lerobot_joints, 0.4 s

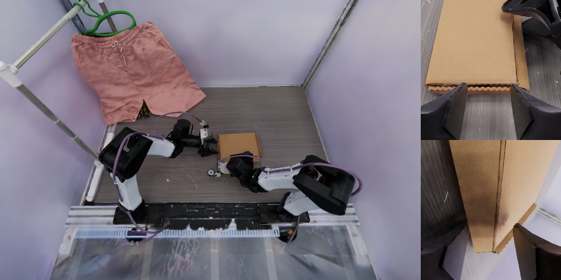R joints 54 85 20 12 38 -53, 251 -172 30, 78 3 -63, 63 4 78, 50. L joints -32 109 46 37 52 22, 294 -27 71, 5 -96 -28, -100 -6 0, 51. Camera -116 -7 855, 49 1 -87, -1 -100 -1
{"right_j1.pos": 54.0, "right_j2.pos": 85.2, "right_j3.pos": 20.1, "right_j4.pos": 12.3, "right_j5.pos": 37.9, "right_j6.pos": -52.5, "right_grip.pos": 56, "left_j1.pos": -32.0, "left_j2.pos": 109.4, "left_j3.pos": 45.9, "left_j4.pos": 36.8, "left_j5.pos": 51.7, "left_j6.pos": 21.7, "left_grip.pos": 57}

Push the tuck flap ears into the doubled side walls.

{"right_j1.pos": 54.2, "right_j2.pos": 82.1, "right_j3.pos": 21.2, "right_j4.pos": 7.4, "right_j5.pos": 38.5, "right_j6.pos": -52.1, "right_grip.pos": 56, "left_j1.pos": -32.0, "left_j2.pos": 109.4, "left_j3.pos": 45.9, "left_j4.pos": 36.8, "left_j5.pos": 51.7, "left_j6.pos": 21.7, "left_grip.pos": 56}
